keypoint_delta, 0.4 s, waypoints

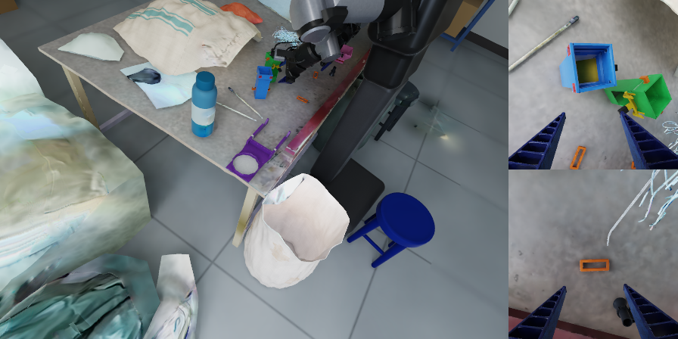R 486 796 1242, -21 97 7, 26 -2 96, 78. L 236 726 1023, -41 82 40, 1 -43 90, 74. Camera 868, 14 81 57, 99 -17 0

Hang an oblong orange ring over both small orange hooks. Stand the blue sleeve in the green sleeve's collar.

R500500500499500496502500505 L494537459549464545465472561
